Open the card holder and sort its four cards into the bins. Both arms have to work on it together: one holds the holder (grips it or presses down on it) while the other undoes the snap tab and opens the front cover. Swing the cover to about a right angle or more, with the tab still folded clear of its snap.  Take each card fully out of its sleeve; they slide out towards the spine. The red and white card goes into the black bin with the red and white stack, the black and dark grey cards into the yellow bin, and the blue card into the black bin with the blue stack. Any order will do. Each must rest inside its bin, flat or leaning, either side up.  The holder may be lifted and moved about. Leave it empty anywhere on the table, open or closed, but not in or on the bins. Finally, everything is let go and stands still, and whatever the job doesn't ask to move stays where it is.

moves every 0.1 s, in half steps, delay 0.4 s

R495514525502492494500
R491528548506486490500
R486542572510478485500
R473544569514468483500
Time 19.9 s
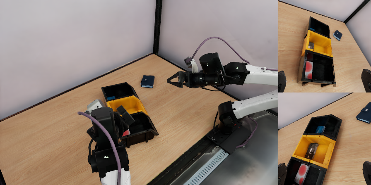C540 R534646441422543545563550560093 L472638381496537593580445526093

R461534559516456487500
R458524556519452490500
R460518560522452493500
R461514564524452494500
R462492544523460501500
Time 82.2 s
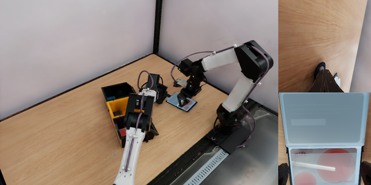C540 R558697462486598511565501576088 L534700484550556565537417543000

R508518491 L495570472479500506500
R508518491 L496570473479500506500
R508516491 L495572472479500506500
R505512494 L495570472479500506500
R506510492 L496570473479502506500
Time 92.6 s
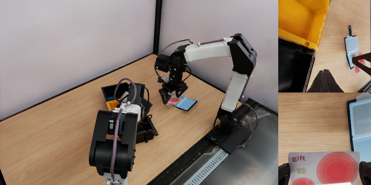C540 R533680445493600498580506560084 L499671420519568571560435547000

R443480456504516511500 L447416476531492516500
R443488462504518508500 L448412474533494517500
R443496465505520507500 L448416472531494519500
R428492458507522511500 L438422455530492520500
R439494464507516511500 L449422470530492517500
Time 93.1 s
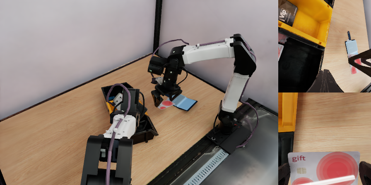C540 R522674433486599499584512553084 L490661409511562578564436542000

R436494467505518512500 L451418469531494519500
R432494469508520512500 L450424466527494520500
R419492460508522515500 L441426452526492522500
R432496466508516512500 L453426466526494519500
R435500468505518512500 L454426464526496519500
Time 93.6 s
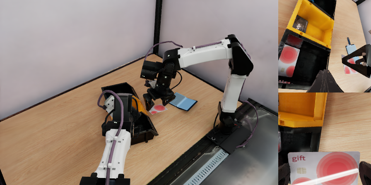C540 R514673426483599502587514547084 L484655400505556582568437539000

R435502474507520511500 L456432460524496521500
R426504466508520512500 L446428446526494522500
R440504472508514512500 L461432462526498519500
R447526476507512511500 L467428462526502519500
R452546486506512508500 L467432462524504521500
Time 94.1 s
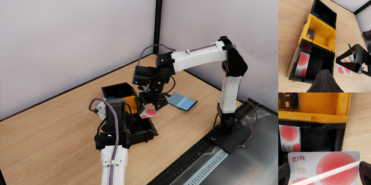C540 R503672419479598506590517539084 L475650390495552585571442540000

R455566491506510508500 L474442472520504517500
R463576495506506505500 L488440487521506515500
R473570498505504504500 L506446505519512511500
R482552503505502504500 L507448514518510510500
R485548503 L501444514521508510500
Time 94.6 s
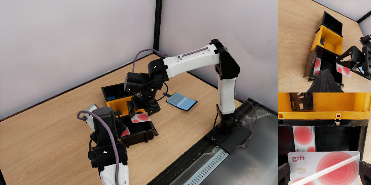C540 R495676413477597509592519534084 L465645379485547587572445542000

R489546504 L498442514522504511500
R492548504 L497442516521504510500
R493548502 L496444515521502510500
R495542503 L494450513519500508500
R495538503 L495464509513500506500
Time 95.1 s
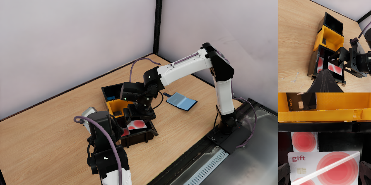C540 R492684412475596510592521533084 L467645378489546588575445538000

R497538503 L495482506507498504500
R497540503 L496492502
R500540503
R500534503 L498504499
R500528503 L498504499
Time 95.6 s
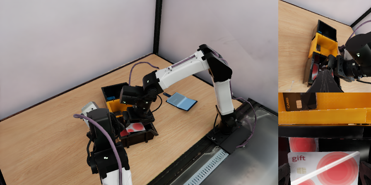C540 R490688412474596510592522533084 L467638379488538592577446532000

R502524504 L498506499
R502524504 L498506499
R503524503 L498506499
R505524504505500497500 L498504499
R505522504504500495514 L498504499
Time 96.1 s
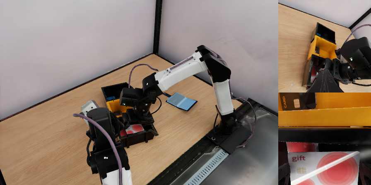C540 R490690412474596510592522533084 L467637380488537592578446532000

R502512501503500497510 L498504499
R498502499503500500508 L500504497
L500504497
L501504498
L501504498
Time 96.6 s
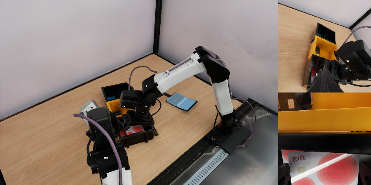C540 R491693413476596511593519533093 L467637380487537592578446532000

L501504498
hold
hold
hold
hold
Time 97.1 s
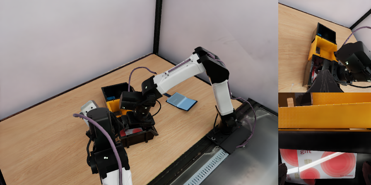C540 R490693413476596512592519533093 L466638380487537592577446533000

hold
R504474501
R506450502
R510422501499500502500
R507392501
R506388500498500509500
R516386509498498506489 L513510522497502495500
R528394516499496502489 L529520543495504490500
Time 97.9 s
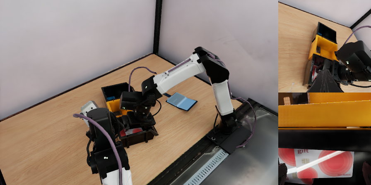C540 R492692413478597513593517533093 L466638379487538592577446533000

R528420516498496499492 L526520543495504490500
R535440533494506498475 L524522555496500489500
R544460547490516499475 L521520562499496489500
R552468560486524498484 L532524574499498486500
R543476542486518498500 L523520559501498490500
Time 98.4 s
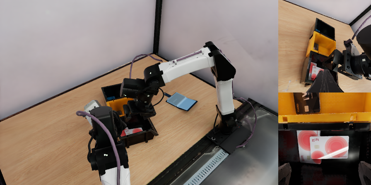C540 R492675413474596512592520533083 L472641383494542590577445531000

R549488541484520497476 L519516558501496490500
R555498544483520496476 L523510559503496490500
R566506558480526493483 L536512569503500487500
R552500550483522496500 L528504560505498488500
R549496547484522497488 L527504565503498487500
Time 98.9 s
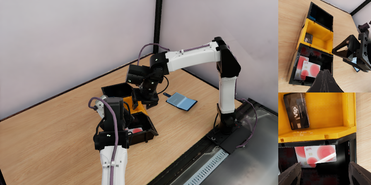C540 R498670424476596513595521521051 L477649394498551586573442536000

R552502544483522496489 L531496568506498487500
R561508555481526494492 L541488579509502484500
R553504545483522496500 L532488567509500487500
R552506544484522497500 L532498564506500487500
R550510540484522497500 L538496566506502484500
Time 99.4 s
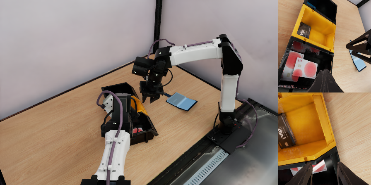C540 R506672435481598510598519505023 L483656404502556583570440539000

R556516548483526496500 L546500579504504483500
R547512540486522498500 L537500565504504485500
R547514540487524497500 L539502562503504484500
R546520539485524496500 L544500563504506483500
R551524551485528496500 L553504577503508481500
